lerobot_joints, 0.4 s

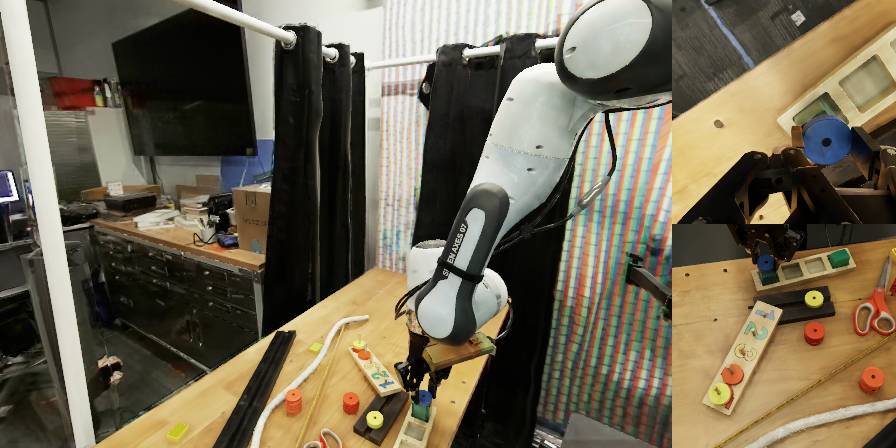R joints -14 21 5 -145 -7 167 20, 444 -60 62, 0 0 -100, 39 92 0, 36. Camera 138 476 597, 70 -67 -24, -69 -72 -3
{"j1.pos": -14.4, "j2.pos": 21.3, "j3.pos": 5.3, "j4.pos": -145.5, "j5.pos": -7.0, "j6.pos": 167.1, "j7.pos": 20.1, "grip.pos": 44}

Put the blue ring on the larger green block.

{"j1.pos": -14.3, "j2.pos": 21.7, "j3.pos": 5.2, "j4.pos": -145.1, "j5.pos": -7.1, "j6.pos": 167.1, "j7.pos": 20.1, "grip.pos": 7}
